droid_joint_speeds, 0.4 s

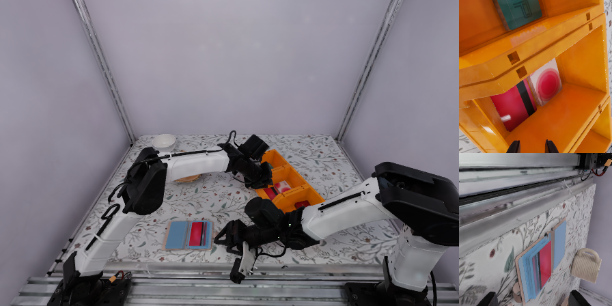R joints 69 105 46 21 -15 -99, 120 38 64, 4 81 -59, 5 59 81, 56. L joints -54 140 122 -33 11 -61, 340 -121 92, 21 -60 -77, -2 -79 61, 19. Camera -169 8 666, 77 2 -64, 2 -100 -1

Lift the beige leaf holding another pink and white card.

[0.00, 0.00, 0.00, 0.00, 0.00, 0.00, 0.39, 0.02, -0.23, -0.17, -0.40, -0.05, 0.11, 0.58]
